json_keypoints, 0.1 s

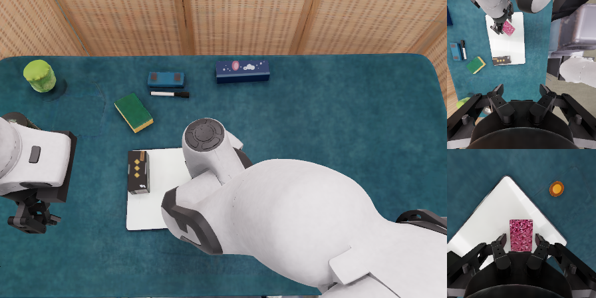R 436 17 26, 0 0 -100, -62 -79 0, 68. L 335 262 315, 0 0 -100, -100 -4 0, 85. Camera 213 -19 857, 37 0 -93, 4 -100 1
{"right": {"points": [436.1, 17.0, 146.4, 462.8, 51.3, 26.2, 408.9, -17.7, 26.5]}, "left": {"points": [334.2, 261.9, 434.7, 282.2, 260.2, 314.5, 387.1, 264.3, 314.9]}}

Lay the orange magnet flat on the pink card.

{"right": {"points": [436.0, 16.3, 146.0, 463.0, 51.2, 25.7, 408.0, -19.3, 26.2]}}
